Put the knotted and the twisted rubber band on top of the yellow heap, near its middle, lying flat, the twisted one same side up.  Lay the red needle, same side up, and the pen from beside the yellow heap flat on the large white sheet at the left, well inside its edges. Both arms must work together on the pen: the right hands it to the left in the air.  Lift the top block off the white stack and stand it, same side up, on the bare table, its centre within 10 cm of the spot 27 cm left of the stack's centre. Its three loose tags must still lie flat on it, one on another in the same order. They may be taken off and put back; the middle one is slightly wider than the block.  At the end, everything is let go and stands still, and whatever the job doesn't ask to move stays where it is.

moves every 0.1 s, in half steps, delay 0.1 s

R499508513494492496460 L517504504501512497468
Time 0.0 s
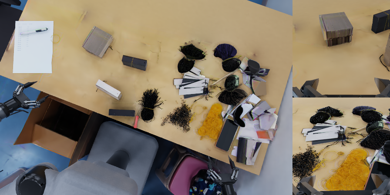C584 R585746209498558582600499503088e531716079 L384746286559558556570498429088e333710154

R499514526490482491460 L535510508502524495468
R497524544484470485460e595430524 L555518516501540491477e458470582
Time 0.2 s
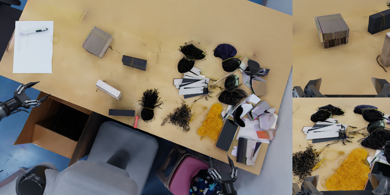C584 R585746211496560580600497507069e535714080 L387746286563556553565498424072e332709156

R498534552478464482465e613416541 L569522519501550487493e452468612
R498540563475456477477 L576530521500556487500
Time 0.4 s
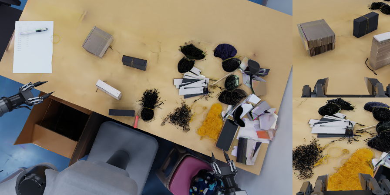C584 R585749215491565575598492519042e545708083 L393747287573553543552497415058e328707165

R502542568471452474487 L581532523500558487500
R501540572471452474500 L584530526501560487500
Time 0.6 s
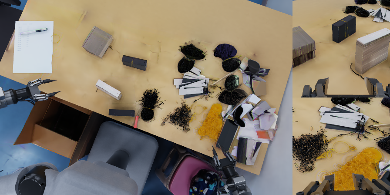C584 R585753222485573567592486536026e558701091 L402750289583549527533496406057e324704180

R501540572474452476500 L583532527501562487500
R501540572474452476500 L581534527501562487500
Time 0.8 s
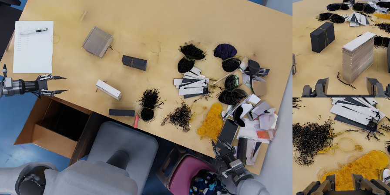C584 R585757229481581556583482553024e571697103 L411752291590543507510496401057e322700199

R503540571471452474500 L579534528502560489500
R502540574471452474500 L569536525501554491500
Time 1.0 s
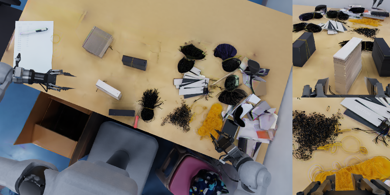C584 R585761237480588544570481569024e581694117 L420754293592538487487498401057e326694221

R503540576474454476500 L562536522500548494500
R504540573474454476500 L543534518499536496500
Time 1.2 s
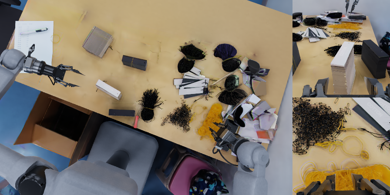C584 R585765245482593531554483582024e588692133 L428756295589534470468500405057e335688241

R503540571472454476500 L532526516501526497500
R504536563475460479500 L513514512502512499500
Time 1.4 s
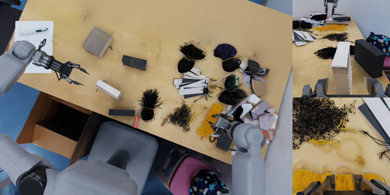C584 R585769252487597519538487592024e591691148 L432758296585532459456500410057e343687252

R506532555478464481500 L505506507
R508524538484474485500 L496504501
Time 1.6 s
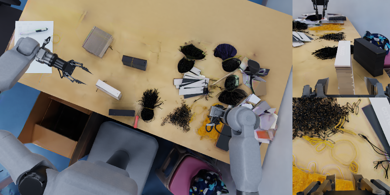C584 R585772259492599509523493597024e592690163 L434759297584532456454501411057e347687256

R502516529489482489500
R507508512494492496500e493478533
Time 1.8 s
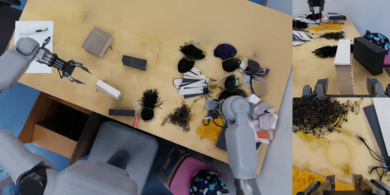C584 R585774263496600504514497599024e591689171 L433760298584533456454501411057e347687256

R501504504e497478514
R506498500
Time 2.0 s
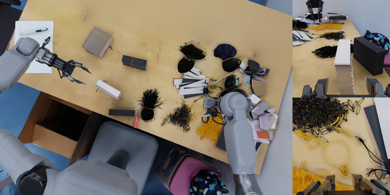C584 R585775264497600502511499599024e590687174 L433760298584533456454501411057e347687256

hold
hold
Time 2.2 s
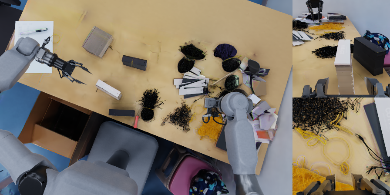C584 R586775264497600502511499599024e590686174 L433760298584533456454501411057e347687256

hold
R501518502500492500500 L518508491499500498500
R501534504500484500500 L536518482498500494500
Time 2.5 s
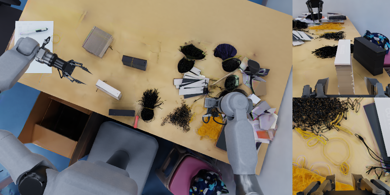C584 R586775264497600502510498599024e590686175 L434760298584532457454501411057e347687257

R500544500499482498500 L545526472496502495500
R500540500499482498500e497490514 L547526472496500495500
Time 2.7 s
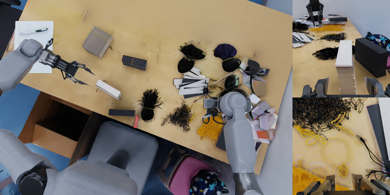C584 R586779265497600502504498600024e590687176 L438762296585531457454502411057e348688257

R500532500498490501500e497484514 L538518477
R504522499 L528512479497502497500e497520499
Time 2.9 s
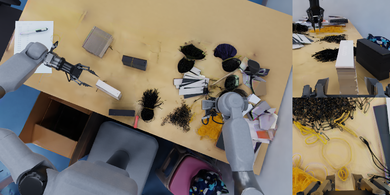C584 R585783265497600501498498600024e590686177 L442764294585529457454502411057e349689258

R504514500 L524504485e494518496
R499510498 L524500489
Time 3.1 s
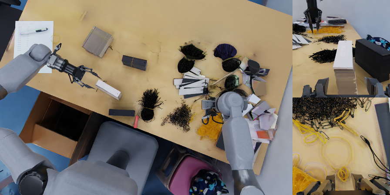C584 R586785265497600501498499600024e590686178 L445765292585528456453501411057e349690258

R499506498 L512498493
Re498488501 L505500496
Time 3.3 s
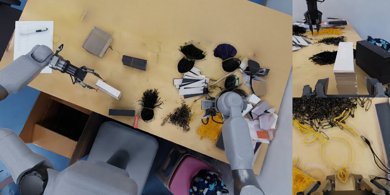C584 R586785265497600501498499600024e589686178 L447765291585527456454501411057e349691258

Re499488503
R501504497
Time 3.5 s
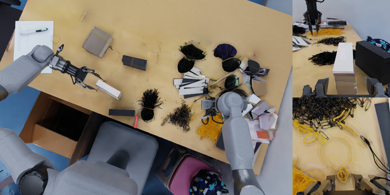C584 R586785265497600501498498600024e589685178 L447765291585527456453501411057e349691258

R501504497
R499504498
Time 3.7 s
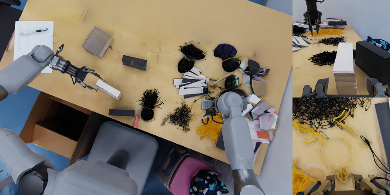C584 R586785265497600501498499600024e589684178 L447765291585527456454501411057e349691258

R499504498
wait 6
R499504498500500500486 L500500500500500500460
R499506498500500500486 L500500500500500500460
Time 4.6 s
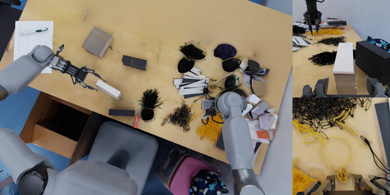C584 R586785265497600502498498600022e589684178 L447765291585527456454501411051e349691258

R500506496500500500489 L498500501500500500460
R500504496 L498500501500500500470
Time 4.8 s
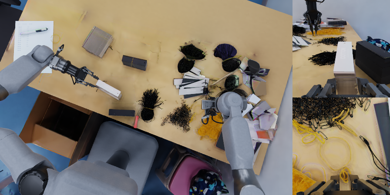C584 R586785266497600502498498600012e589684178 L447765291585527456454501411031e349691258

R500504496 L500500500500500500470
R500504496 L500500500500500500470
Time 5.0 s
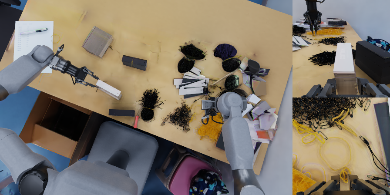C584 R586785266497600502498498600011e589684178 L447765291585527456454501411031e349691258

R500504496
R500504496
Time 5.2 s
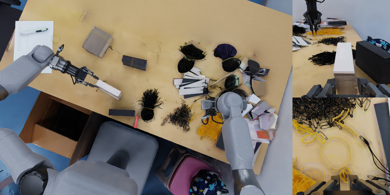C584 R586785266497600502498498600011e589684178 L447765291585527456454501411031e349691258

R500504496
R500504496
R500504496
R500504496
R500504496
R500504496
R500504496
R500504496
R500504496
R500480496 L496486500500498500490
R500458496 L492472501
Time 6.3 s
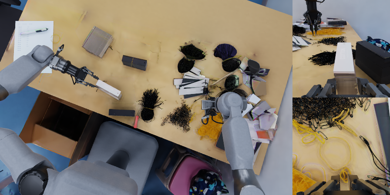C584 R586785265497600502498498600011e589684178 L447765291585527456454501411031e348691258

R507442495 L466474506500486500490
R509440490e500466477 L441486509502478499490
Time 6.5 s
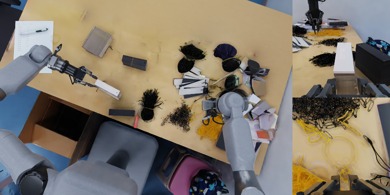C584 R586782264497600500498499600011e589683177 L445762291586528458456501410031e346690255

R526464460e504472454 L410498510500468500490
R539484438 L400498512500464500490
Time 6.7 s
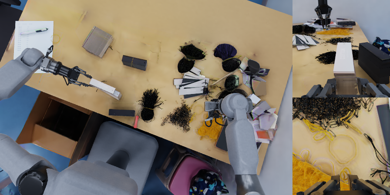C584 R587777261497600501498499600011e590680173 L438762292590528466464501407031e340690248

R536512442 L392502513499462498490
R521522464 L392504515499462498490
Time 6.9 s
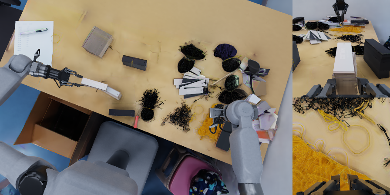C584 R592777254497600501499499600011e591680167 L427762294593528478477501403031e333691238

R508524486 L396518513500462500490
R503520497e498488505 L402528511502462499490
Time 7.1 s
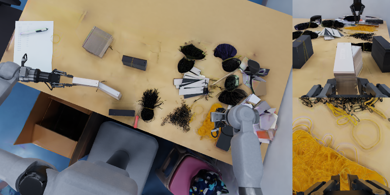C584 R593779251497600501498499600011e591681164 L416763295596528491490501400031e328692228

R500510504e497482510 L409542508499464498490
R500502504 L410554506497464499490
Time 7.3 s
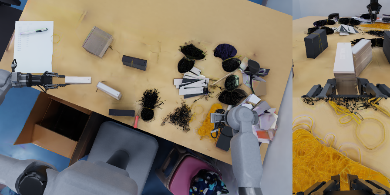C584 R594782251497600501498499600011e591680164 L407766297596527504504502400031e325693220

R500498506502500499514 L413558507498464501490
R500496506502500499514 L412560505498466501490
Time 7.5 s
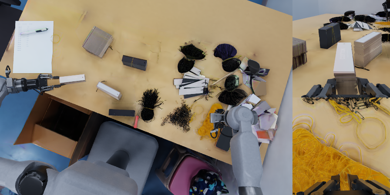C584 R594783251497600501498499600013e591679165 L398771298595527516516501401031e324693215

R500494506502500499511 L429550503500472500490
R500494504 L441542503498478501490
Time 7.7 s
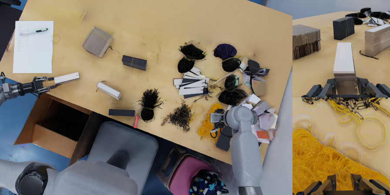C584 R594783251497600501498499600023e591679165 L390776298592527527528502404031e323693212

R500494504e498484505 L468530501498488501490
R501496504e496482508 L487524500
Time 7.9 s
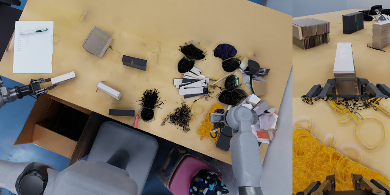C584 R593782251497600501498499600024e591679165 L385780299590527533534501406031e323692212

R501496502 L503516501
L501512502
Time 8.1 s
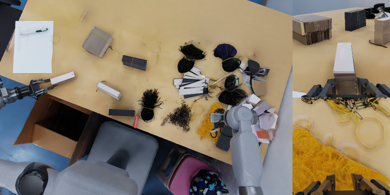C584 R594782251498600501498499600024e590677165 L384782299590528534535501406031e323692213

L500506500500500500526e499510496
L500502500500500500526e498510490
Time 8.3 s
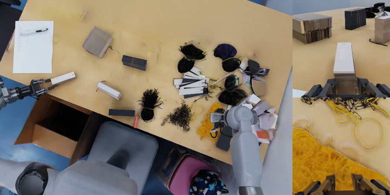C584 R594782251498600502498498600024e590677165 L384783299590528534535501406032e324693214

L501498502502500499523
L500500500500500500508
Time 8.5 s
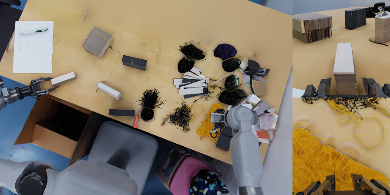C584 R594782251498600501498498600024e590677165 L384783299590527534535501406051e323693214

hold
hold
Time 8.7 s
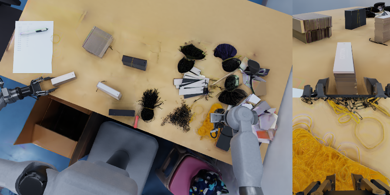C584 R594782251498600502498498600024e590677165 L384783299590528534535501406056e323693214

hold
hold
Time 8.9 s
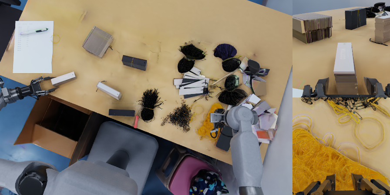C584 R594782251498600502498498600024e590677165 L384783299590527534535501406056e323693214

hold
hold
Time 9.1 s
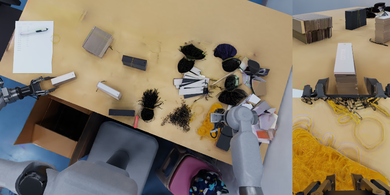C584 R594782251498600502498498600024e590677165 L384783299590527534535501406056e323694212

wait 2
R497476503 L490472495496500508500
R493450505501504502500 L478446491494500517500
R472454517501518504491 L481400494497504527500
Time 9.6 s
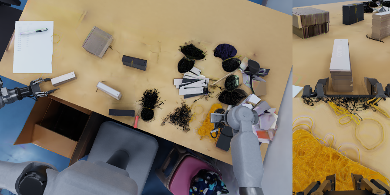C584 R593779251497600501499499600024e590676165 L382782297589534532534499406056e322694206

R453474524502530506491 L496382484498514535500
R439492525501534508493 L551400477507534536500
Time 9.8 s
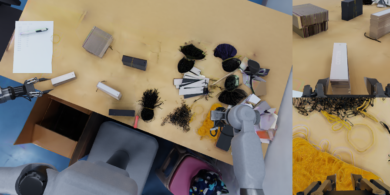C584 R590775253496600503507498600020e590675165 L380774295585545528532499405056e321694196

R438498528503536507500e494482519 L601438469512552532500
R438502528503536507500e494484519 L628460459511560530500
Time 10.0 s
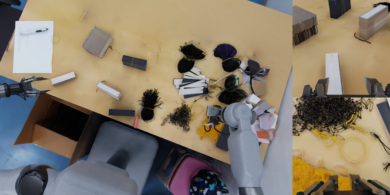C584 R583774256493600504521497598017e590674167 L385766292581555518518505402056e321694193

R439502525502536506500 L625466458509560531500
R437504526503536507500 L625466458509560531500
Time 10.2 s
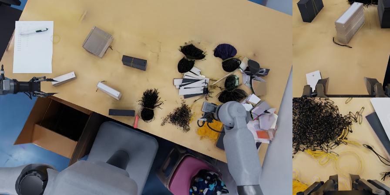C584 R577774259491599506534497594016e589673169 L397763287577564503497508400056e322693199

R435504526501536508500 L626464459511560530500
R444502523500532506500 L623466458511560530500
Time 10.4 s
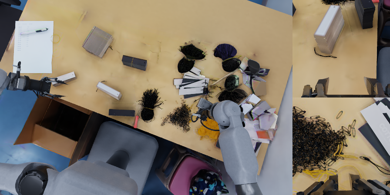C584 R570775261489599509547497588016e589673170 L408760283568573489475509404056e323693209

R452502520502526506500 L625468458511562530500
R474502510501514504500e495486510 L624472454514562527500
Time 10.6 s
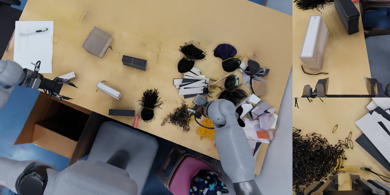C584 R565775263488599510556498583016e589673172 L420757279555580479455508411056e326692221

R490502502e493476509 L623476452516562526500
L621482446519562523469
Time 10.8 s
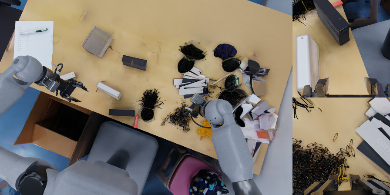C584 R562775264487599511560499580016e588673173 L432755275542587472436506423056e332690236

L624486443522562519469
L618494439524562519478
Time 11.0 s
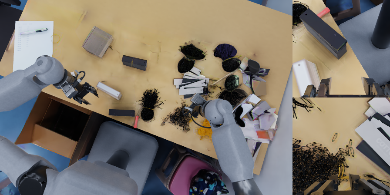C584 R562775264487599511560499580016e588671173 L444753270528591471421505439040e342687251

Re492474507 L617500435527562515494e644424604
Re489468511 L613506432528562511500e653412584
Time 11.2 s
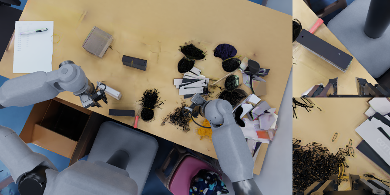C584 R562775264487599511560499580016e588670173 L456753264517595475409505458027e356682263

R506498500 L607508432529562510500
L608512434529560510500
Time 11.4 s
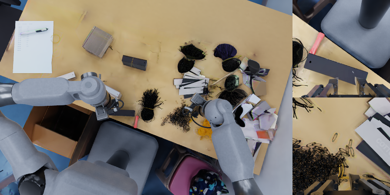C584 R562775264488599511559498580016e587668174 L468754258508598482402504479026e371673271

L610514433529560508500e688416524
Re487466511 L587540448521546505500e655432504
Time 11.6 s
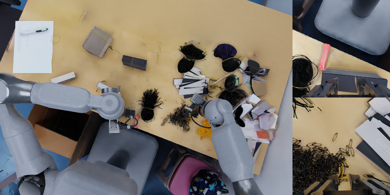C584 R562775264487599511559499580016e587667174 L479755252502600491400502500026e389667275

Re484460514 L555566469517532504500
R504498500 L522578485508514504500
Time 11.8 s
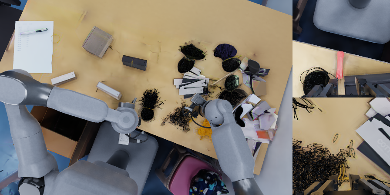C584 R562775264487599511559499580016e586665175 L487759247500600499401501515026e403661276

L507572489e542512504
L496544495e520502501
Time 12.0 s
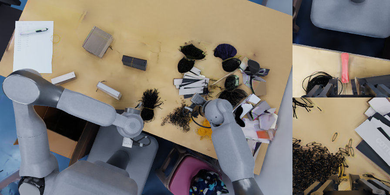C584 R562775264487599511559498580016e585664175 L490767246500600501402500519026e410662276

Re490478508 L495516498
Re490480508
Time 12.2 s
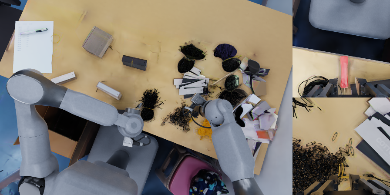C584 R562775264487599511560499580016e585663176 L489770246499600500402499519026e411662277

hold
hold
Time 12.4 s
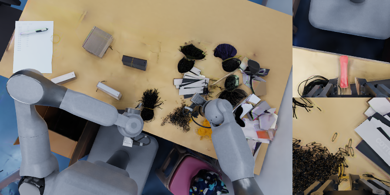C584 R563775264488599511559498580016e584662176 L489770246499600501402499519026e411662277

hold
R498518501500498500500 L501524497
